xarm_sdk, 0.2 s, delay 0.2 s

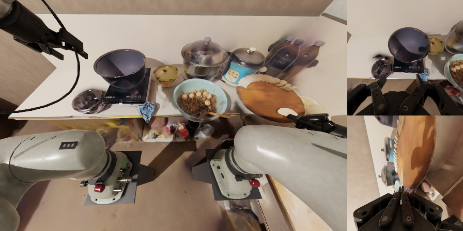R 176 -589 202, 84 40 -38, -34 -17 -93, 3. L 347 362 396, 48 -1 -88, 2 -100 3, 88. Camera -49 -2 606, 52 -3 -86, -3 -100 1
right.set_servo_cartesian([175.6, -588.6, 202.1, -112.1, -0.2, -64.3])
right.set_gripper_position(29)
left.set_servo_cartesian([347.5, 362.3, 396.4, 178.3, -28.8, 1.7])
left.set_gripper_position(850)

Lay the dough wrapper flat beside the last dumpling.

right.set_servo_cartesian([183.1, -597.9, 201.7, -112.2, -0.1, -64.1])
right.set_gripper_position(24)
